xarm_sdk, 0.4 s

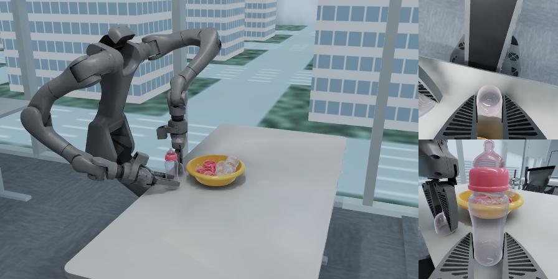R 274 -99 27, 68 65 -34, 69 -73 1, 64. L 242 33 23, 0 0 -100, -21 98 0, 53. Camera 1001 -1674 848, -32 88 -34, 94 34 0
right.set_servo_cartesian([274.3, -98.8, 27.2, 178.6, -70.2, 44.8])
right.set_gripper_position(456)
left.set_servo_cartesian([241.9, 32.5, 23.2, 179.8, 0.3, -167.6])
left.set_gripper_position(374)

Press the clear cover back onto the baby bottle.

right.set_servo_cartesian([274.3, -98.8, 27.3, 178.6, -70.2, 44.8])
right.set_gripper_position(331)
left.set_servo_cartesian([241.5, 32.5, 57.8, 179.8, 0.2, -167.7])
left.set_gripper_position(326)
